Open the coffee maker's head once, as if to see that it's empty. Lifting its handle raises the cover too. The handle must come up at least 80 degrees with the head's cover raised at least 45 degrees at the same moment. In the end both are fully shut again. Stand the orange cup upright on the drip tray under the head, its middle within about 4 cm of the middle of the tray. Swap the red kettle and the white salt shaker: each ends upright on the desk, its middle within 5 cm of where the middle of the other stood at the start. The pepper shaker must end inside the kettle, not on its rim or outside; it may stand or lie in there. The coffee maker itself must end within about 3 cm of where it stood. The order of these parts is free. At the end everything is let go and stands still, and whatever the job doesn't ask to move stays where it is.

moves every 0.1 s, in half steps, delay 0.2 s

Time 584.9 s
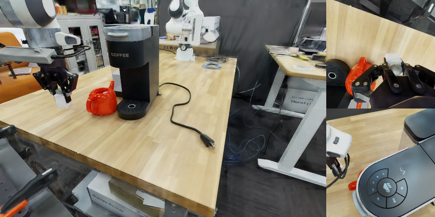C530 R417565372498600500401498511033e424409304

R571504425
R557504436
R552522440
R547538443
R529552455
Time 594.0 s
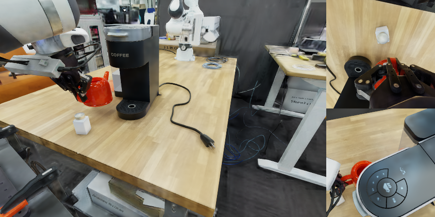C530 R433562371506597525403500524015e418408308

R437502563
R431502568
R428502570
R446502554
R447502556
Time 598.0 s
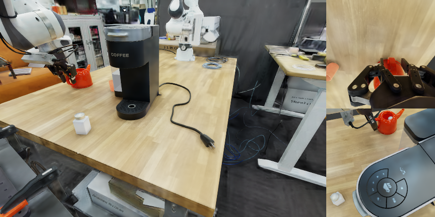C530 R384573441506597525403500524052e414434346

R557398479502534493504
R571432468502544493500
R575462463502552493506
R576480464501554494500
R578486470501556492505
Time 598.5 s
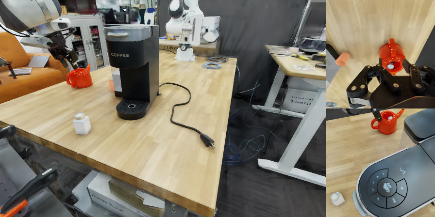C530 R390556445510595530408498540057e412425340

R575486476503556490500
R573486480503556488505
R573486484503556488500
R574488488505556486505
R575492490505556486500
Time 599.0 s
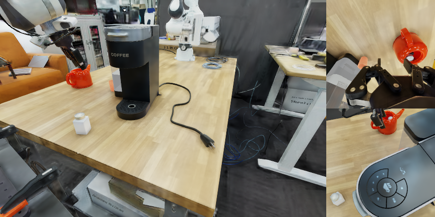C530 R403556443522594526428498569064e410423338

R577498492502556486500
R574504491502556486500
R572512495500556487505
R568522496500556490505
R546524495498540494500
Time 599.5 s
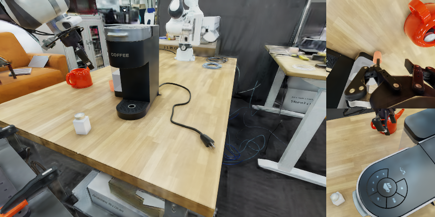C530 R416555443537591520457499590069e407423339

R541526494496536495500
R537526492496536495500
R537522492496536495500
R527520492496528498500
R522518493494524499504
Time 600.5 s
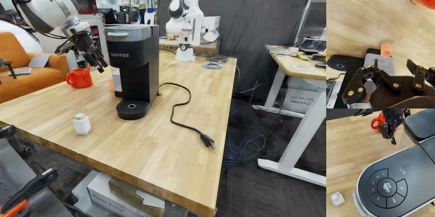C530 R431559444549587506493497600077e407430346

R511516489493516500500
R506514488493510500500
R500512487493508500500
R499510486492506503500
R498508484492506503500
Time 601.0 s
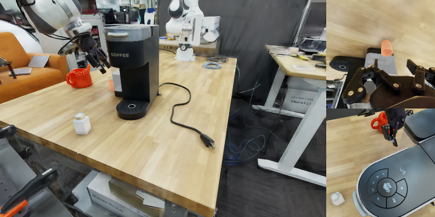C530 R434560444551586503500497600077e407432347

R498508484492504503500
R497506487494502502500
R497506492
R498502497
hold
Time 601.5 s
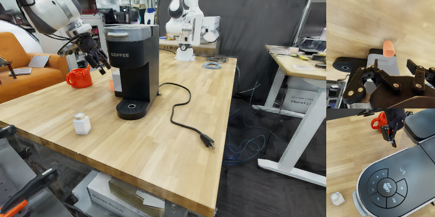C530 R434561443550586500503499600077e407433348

hold
hold
hold
hold
hold
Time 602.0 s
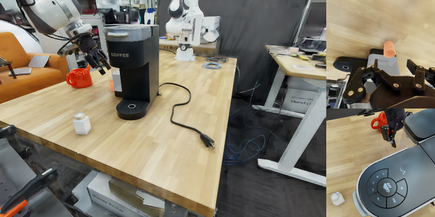C530 R433561443550587499503500600077e407433348

R506530498
R514558499
R516560501
R524570505
R531572511
R534570514506500498500
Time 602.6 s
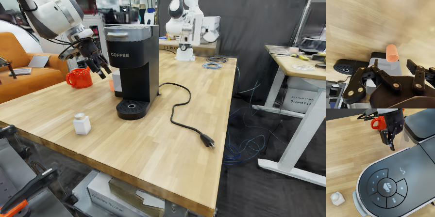C530 R434567441549587496503503600077e408436350

R534566514509500498500
R525546516509500498500
R517526515509500498500
R509510515509500498460
R507500515509500498460
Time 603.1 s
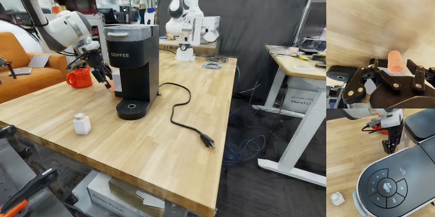C530 R438578440549587495503504600077e410443353

R505498514509500498460
R506500511508500497460
R505502506506500498460
R504502502504500499460
R500476497503500500461
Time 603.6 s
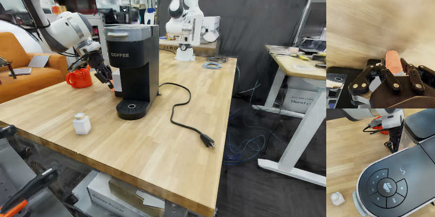C530 R439578442550587497503502600043e410444354

R497450492500500500461
R490422477500500500461
R481396462
R472384444
R467380427
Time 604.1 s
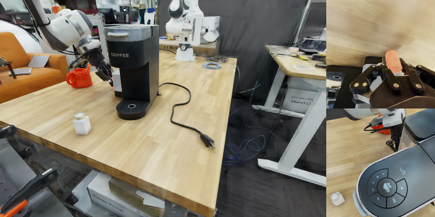C530 R439574444550586500503498600039e410441352

R467384417494502502490
R467388414491502502490
R477418427491500502490
R485446441491500502490
R492472450491500502490
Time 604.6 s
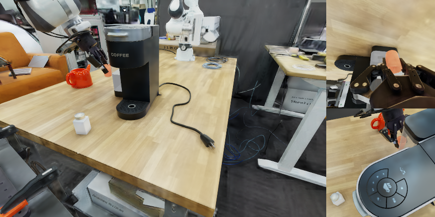C530 R435556439550586502503496600039e407428344

R495486461490500503490
R494490466491500502490
R495488471491500502490
R496484478494500502490
R498486484
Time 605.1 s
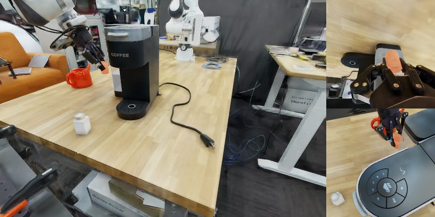C530 R434553434550586501503498600039e406423340

R498490491
R501496494
hold
hold
R501504504
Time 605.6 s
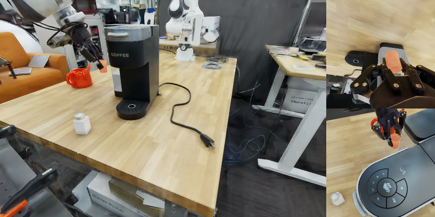C530 R433551432550587499503500600039e406421338

R501502504
R501502504
R501502504
R501502504
R499502506
R499502506
R499502506
R499502506
R499502506
R499502506
R500504503
R500504503
R500504503
R500504503
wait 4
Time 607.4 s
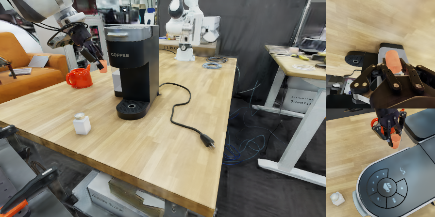C530 R433551432550587499503500600039e406422338

hold
R497502470500496497490
R497506440499492496490
R496508425500490493490
R498504406503488490490
R504496394504488489490
R507492384504488489490
R506488402505490491490
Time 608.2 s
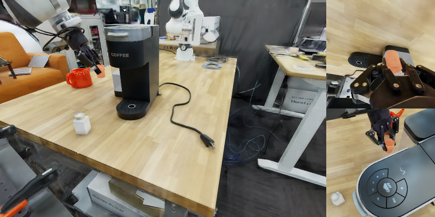C530 R432555424552586499498502600039e405420336

R516488402507490492490
R525490401507488492490
R534494393507486492490
R528492408505490494490
R536494412505490494490
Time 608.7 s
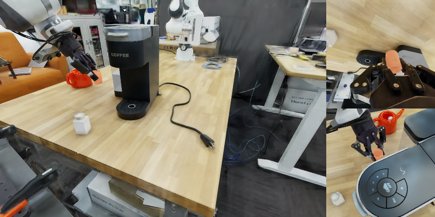C530 R434556409556583503491502600039e404414330

R546492419505488494490
R558496418506486495490
R548496428505490496490
R552498430506490498490
R556498435505490496490
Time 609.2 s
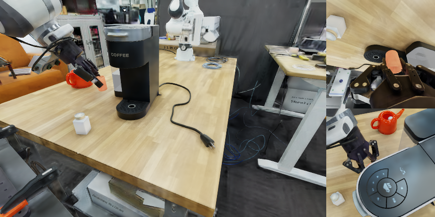C530 R444558396560579508484502599039e405411325

R562500433506488495490
R551500441506492498490
R550516457506494501490
R551530474504494502490
R558546483504496502490
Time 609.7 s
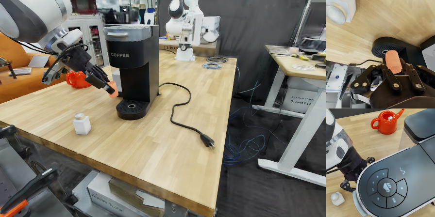C530 R456560387564576512479502598039e409411323

R543546490504496505490
R536556498502498506490
R531560504503498508490
R519546505503498508490
R510534503503498508490e534520509
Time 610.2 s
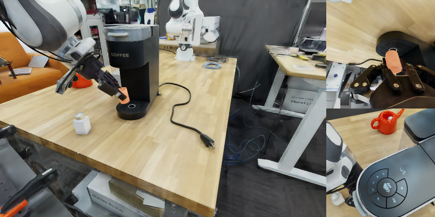C530 R466565385565575514477502597039e414414325

R499522498502498506490e526510498
R495512496502498506490
R494506495502498506527
R494502495501498504527
R494500495501498504527
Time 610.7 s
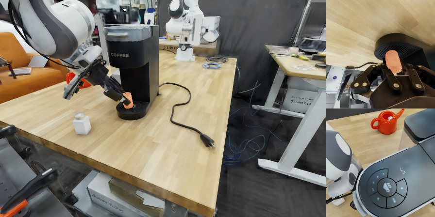C530 R469570386564576514477501597039e419418327

R494500495501500504520
R466476488501500502511
R438452482
R408420472501498502500e431432430
R392390462500498503500e405414402
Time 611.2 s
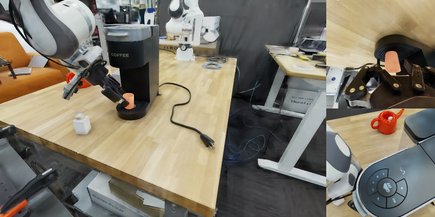C530 R467570386562577515476500597066e418417326

R413376449495486509500
R442372434491476517500
R478382429488468524500
R501396426486466528500
R510406431484464528506
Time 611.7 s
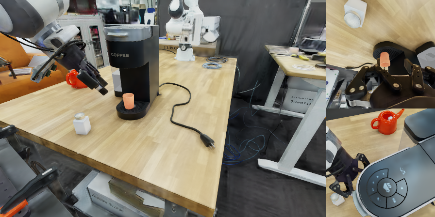C530 R450556383553582519468499595066e408406314

R509414440484460528506
R507414447484454525507e421472387
R507410447485448524500e427478369
R514402446486438521500e436482350
R517392444489430519500e447490329
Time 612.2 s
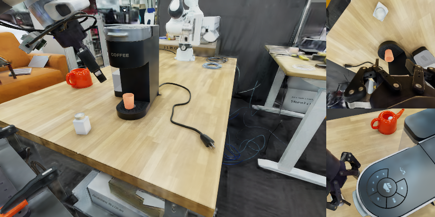C530 R453543374536591519451501587074e400400297

R519386443492420516500e459496315
R518384441494414512500e471504305
R511388446499410511506e483514301
R506394455505408509506e497522303
R502400463510408507506e511532307
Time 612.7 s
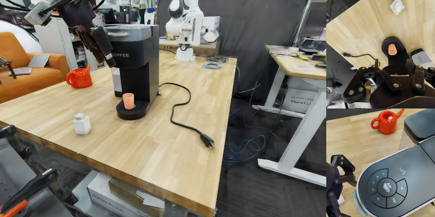C530 R461531370529593521432505573076e395399284

R498408471513412507500e521540317
R494420479516422508500e530546336
R491430489516432508500
R480454500513454510500
R473474508509470511500
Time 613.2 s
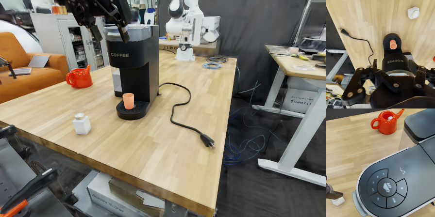C530 R469515363518592535407505536082e395402260

R469490512505482509500
R471500512502488509500
R473504511500492510500
R475504509500494510500
R480502507502496509500
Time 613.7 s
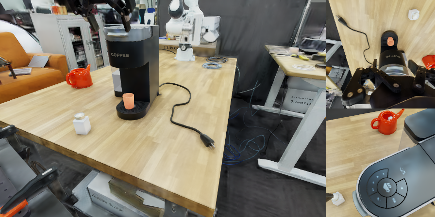C530 R469510363513590541403504522082e397405250

R491498505502498506500
R497496500
R502496499
hold
hold
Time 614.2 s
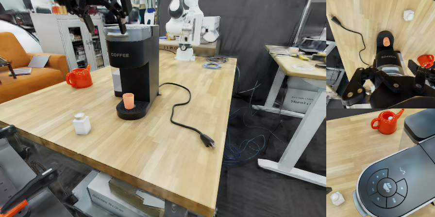C530 R466511364508591541402500520082e399406249

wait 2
R503506513
R504510525
R508514534
R513520540
R520522543
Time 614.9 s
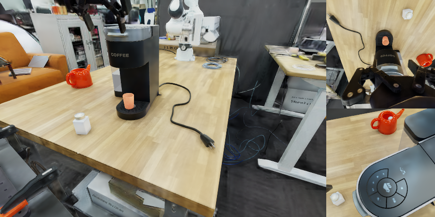C530 R465510365507590542402498519082e400406249

R523524543498502494500
R522520531498502494500
R520516520498502494500
R520512510498502494460
R516508505498502494460
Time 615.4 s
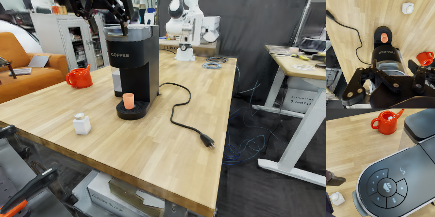C530 R465512372506590542402497519082e404404256

R515506503499502496460
R512506503499502496460
R510506503499500496460
R501506504499500498460
R501498504496500498460
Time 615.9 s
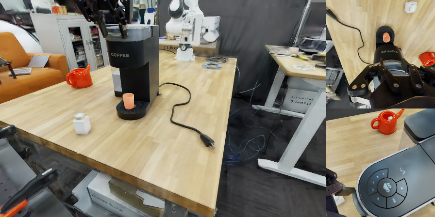C530 R468513372507591542402499520052e405403258

R501488504494500499460
R500466507487500500490
R503446510483500501490
R505420519478500501490
R506404528476500501490
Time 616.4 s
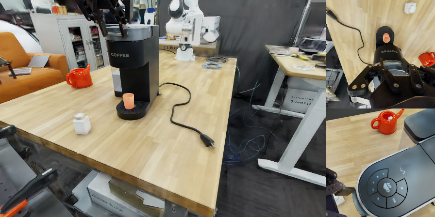C530 R468512372507592539402499520052e404403259

R510392543476502501490
R511388554476502501490
R515394569473504501490
R515404579471504502490
R519418587471504502490
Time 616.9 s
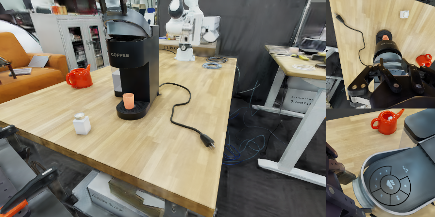C530 R468497376503597525402499518052e402402264

R518432592470506503490
R518448592471506502490
R518460589472504504490
R513478566478504501490
R512488559480502503490
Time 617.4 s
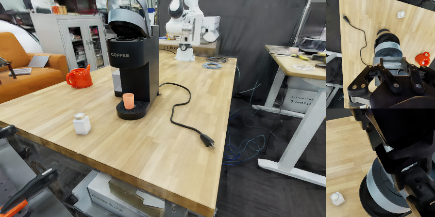C530 R471482389501599510402499519052e402399284

R509496551480502503490
R507500542482502503490
R508504540484502502490
R506506534485502504490
R505508526485504504490
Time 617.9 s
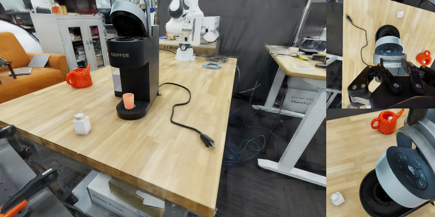C530 R473478400501600501402500519052e400401303

R503510520486504505490
R501512512488504504490
R500512507489504506490
R499512506489504506490
R499514506488504507490
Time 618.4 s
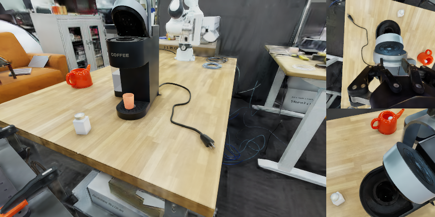C530 R475477406501600497402502519052e400405314

R498514501489504506490
R498512497490504507490
R497512490492504506490
R496512485492504506490
R495512484493504508490
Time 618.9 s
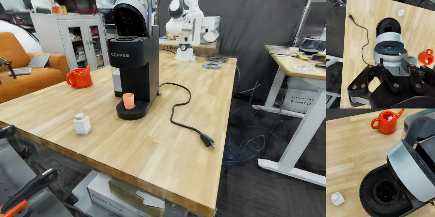C530 R475477409501600494402502519052e400407319

R495512481493504508490
R495512481493504508490
R495512481493504508490
R495512481495504506490
R490512465499504506490
R488512449504504505490
R484516427508504504490
R478520406512504503490
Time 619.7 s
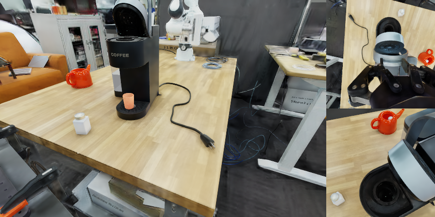C530 R475477410501600494402502519052e400407319

R475528388515502503490
R472536375515502503490
R472546368514502502490
R471556366514504502490
R473566369514504502490
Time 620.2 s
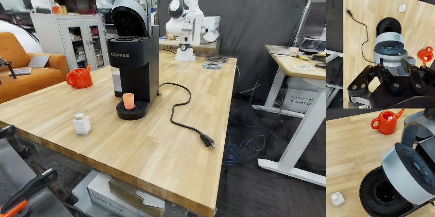C530 R474478403503600506402502518052e400402303

R472576375513504500490
R476586383513504500490
R477592391513504497490
R479602400515504496490
R481608409515504496490
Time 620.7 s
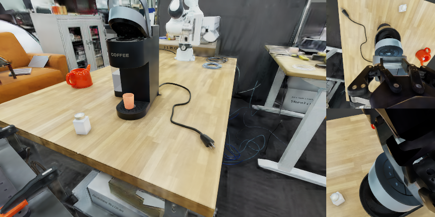C530 R471483389503598519402500518052e403400278

R484616419516504495490
R485622431518504494490
R490618447520504493490e489508463
R492608463520504493490e494504482
R496588478517502492490
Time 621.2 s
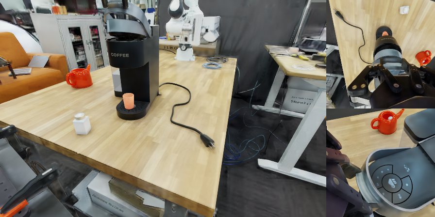C530 R468497376504595531402498519053e403402262

R499570488515502493490
R498552494511502494490
R499542496509502495490
R499528498
R499518498
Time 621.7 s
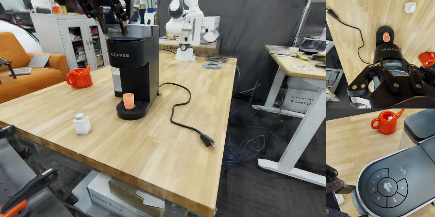C530 R468511373507591540402499520053e404403260

R499510498
R499506498
R499504498500500500532
R499504498500500500532
R490508470497500500531
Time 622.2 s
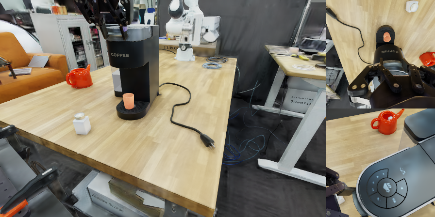C530 R468514373508590542402500520052e404403260

R479510443496498501524
R480508437497498500515
R469516443493496500505
R457526454491494502500
R449540466487492503500
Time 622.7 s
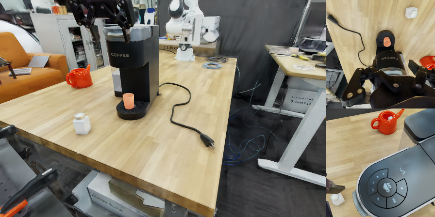C530 R467517368508591540402500520084e403403260

R446548473482492503500
R452552477481494502500
R457558477478494501500
R460560480477496500500
R461562485477496500500
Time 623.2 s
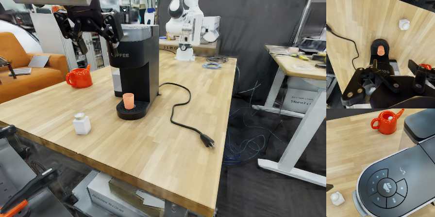C530 R458526363504594534401499515083e402402260

R460562488477496500495
R460564490479496499495
R460564490480498500500
R460564490480498500500
R460564490480498500500
